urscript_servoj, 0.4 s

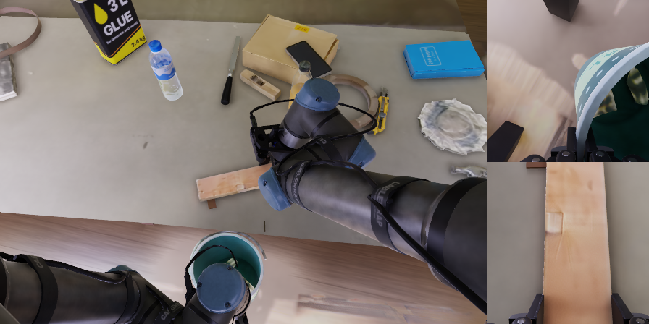R joints -50 -114 -115 -34 108 -67, 461 22 19, -10 33 -94, 95 31 1, 60. L joints -117 -101 -162 -6 89 -142, 141 72 -70, 0 0 -100, 91 42 0, 9. Camera 86 7 759, 48 10 -87, 10 -99 -5
servoj([-0.8714, -1.9860, -2.0137, -0.5887, 1.8780, -1.1763]) # right
rq_move(81) # right
servoj([-2.0385, -1.7671, -2.8308, -0.1080, 1.5466, -2.4803]) # left
rq_move(228) # left

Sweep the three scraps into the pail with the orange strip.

servoj([-0.8013, -1.8644, -2.1940, -0.5203, 1.8367, -1.1063]) # right
rq_move(197) # right
rq_move(255) # left
